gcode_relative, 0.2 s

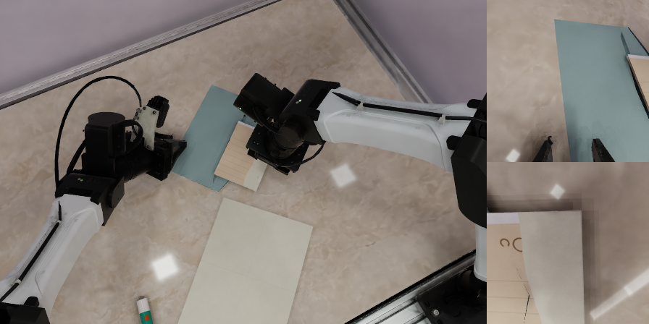R 387 -182 32, 15 12 -98, -77 -61 -19, 38. L 502 -30 21, 29 -74 -61, -81 -52 26, 31. Camera 147 1 766, 32 -17 -93, -45 -90 1

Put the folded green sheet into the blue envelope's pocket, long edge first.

T1 G91 G1 X3.2 Y2.7 Z-4.2 A-0.9 B1.0 C0.0 S48.6
T2 G91 G1 X0.0 Y0.0 Z0.0 A0.0 B0.0 C0.0 S30.6
